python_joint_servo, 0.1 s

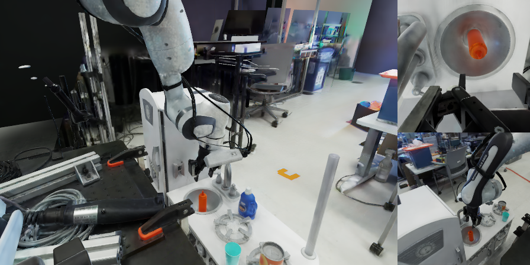R joints 11 72 7 -87 14 159 -89, 592 223 124, -5 20 -98, -100 0 5, 62. Camera 222 -418 647, 44 80 -41, 88 -48 0
arm.servo_j([0.200, 1.265, 0.131, -1.519, 0.240, 2.773, -1.548])
arm.gripper.move(0.062)

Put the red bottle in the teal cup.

arm.servo_j([0.155, 1.455, 0.183, -1.364, 0.205, 2.834, -1.668])
